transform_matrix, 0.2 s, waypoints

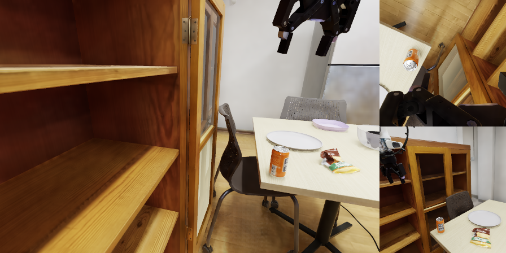R 400 62 406, 22 0 -97, 12 99 3, 87. Camera 94 407 385, 90 -31 -31, -32 -95 0
matrix: -0.967 0.123 0.224 0.400 0.127 0.992 0.003 0.062 -0.222 0.031 -0.974 0.406; gripper: 0.087

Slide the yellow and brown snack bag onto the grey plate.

matrix: -0.936 0.285 0.209 0.424 0.287 0.958 -0.020 0.018 -0.206 0.041 -0.978 0.388; gripper: 0.079
